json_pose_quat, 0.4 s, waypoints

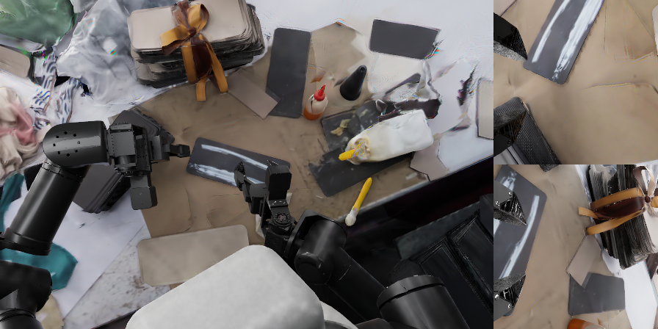R 379 -120 91, 78 -3 -63, -17 -97 -17, 65. L 456 85 88, 11 -22 -97, 17 97 -20, 65. Camera 174 -42 1023, 22 -6 -97, -26 -96 0
{"right": {"position": [0.379, -0.120, 0.091], "rotation": [0.040, -0.895, 0.115, -0.429], "gripper": 0.065}, "left": {"position": [0.456, 0.085, 0.088], "rotation": [0.063, 0.078, 0.989, -0.105], "gripper": 0.065}}

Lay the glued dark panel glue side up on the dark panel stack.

{"right": {"position": [0.350, -0.151, 0.066], "rotation": [0.000, -0.881, 0.202, -0.429]}, "left": {"position": [0.467, 0.055, 0.065], "rotation": [0.089, 0.172, 0.975, -0.113]}}
